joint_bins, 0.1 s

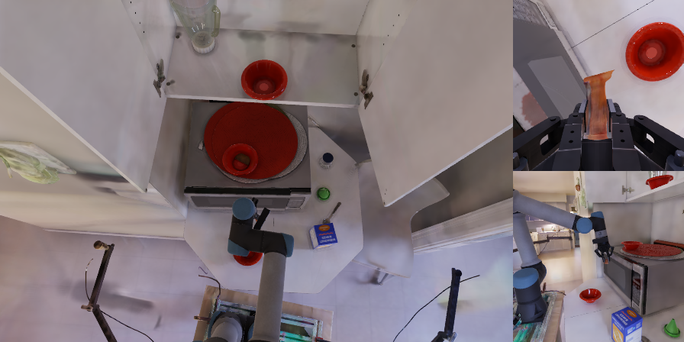R joints -178 -98 119 -121 -92 110, 447 142 282, 18 -2 -98, -93 32 -18, 21. Camera 140 55 1596, 36 7 -93, 19 -98 0

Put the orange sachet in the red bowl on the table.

128 132 144 110 128 128 1
